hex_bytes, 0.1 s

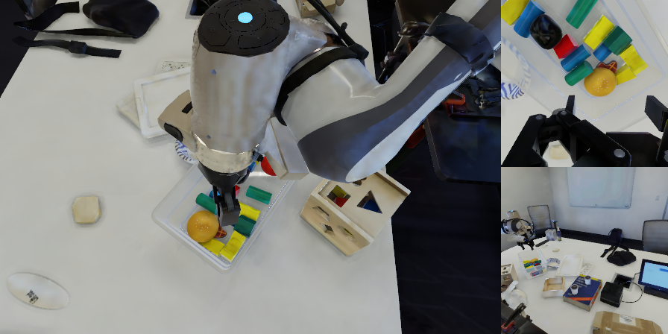R -63 477 185, -16 99 -3, 24 1 -97, 83. Camera 647, -1 89 45, 100 1 0

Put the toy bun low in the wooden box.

7FA80189B7F47FD7F3140
